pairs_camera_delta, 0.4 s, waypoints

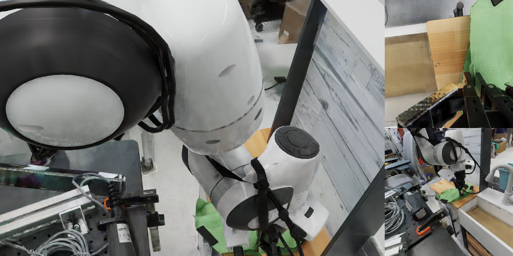R 149 251 823, -1 67 74, -10 -74 67, 9. Camera 814, 0 -67 -74

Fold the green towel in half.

position x=-1 y=+0 z=+0 rotation rx=+0.3 ry=+0.5 rz=-0.1 grip=-9
